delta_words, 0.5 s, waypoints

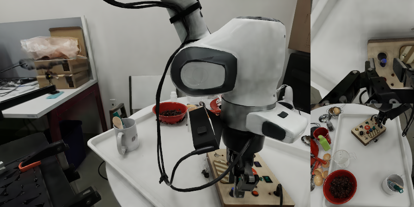R 162 336 294, 1 100 -1, 12 1 99, 32. Camera 399, -3 38 92, 100 7 0

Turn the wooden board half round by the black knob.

R right 22 up 38 away 63 tipaway 1 cw 39 open 14
